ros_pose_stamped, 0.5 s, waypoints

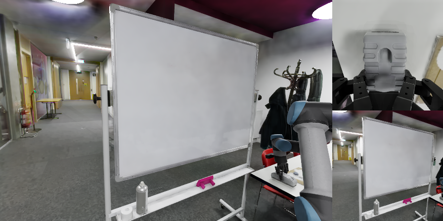R 437 -439 40, -27 -1 -96, 0 -100 1, 52. Camera -25 797 639, 87 -48 -14, -48 -88 3
pose: {position: {x: 0.4368, y: -0.4388, z: 0.0403}, orientation: {x: 0.991, y: 0.000, z: -0.136, w: 0.004}}
gripper: {position: 0.0520}

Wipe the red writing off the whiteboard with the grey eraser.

pose: {position: {x: 0.4343, y: -0.4356, z: 0.0337}, orientation: {x: 0.990, y: -0.002, z: -0.140, w: 0.000}}
gripper: {position: 0.0120}
